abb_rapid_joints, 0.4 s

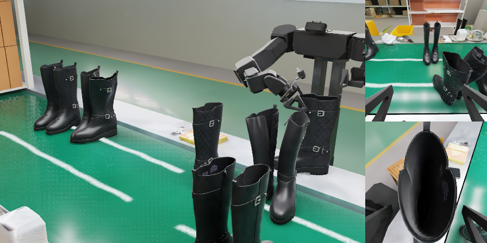R joints -73 -3 63 -41 -79 78 57, 572 151 283, -38 72 -58, 89 46 -1, 100. L joints 87 -74 -88 126 89 52 -14, 593 344 393, 96 0 -27, 0 -100 0, 99. Torso joints 61. Base. Camera 2014 820 769, -70 -63 -34, -67 74 0
T_ROB_R: MoveAbsJ [-73.0,-2.9,63.3,-40.9,-79.5,77.8,56.8], vmax, fine, tool0;
T_ROB_R: g_MoveTo 99.5;
T_ROB_L: MoveAbsJ [86.7,-74.3,-88.4,126.0,89.2,51.6,-14.4], vmax, fine, tool0;
T_ROB_L: g_MoveTo 99.1;
Set_torso [61.3];
Set_base [0.0,0.0,0.0];

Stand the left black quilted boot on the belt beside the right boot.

T_ROB_R: MoveAbsJ [-72.9,-3.2,63.2,-41.1,-79.4,77.8,56.8], vmax, fine, tool0;
T_ROB_R: g_MoveTo 97.0;
T_ROB_L: g_MoveTo 100.0;
